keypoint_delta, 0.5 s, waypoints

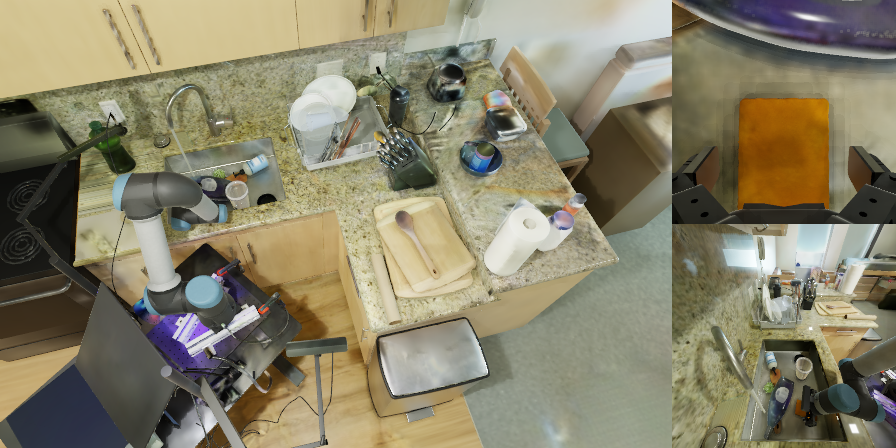R -638 1703 1075, 0 96 27, 100 0 -1, 85. Camera 1592, 0 86 51, 100 0 0

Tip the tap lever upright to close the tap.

R515456518550492520441493523
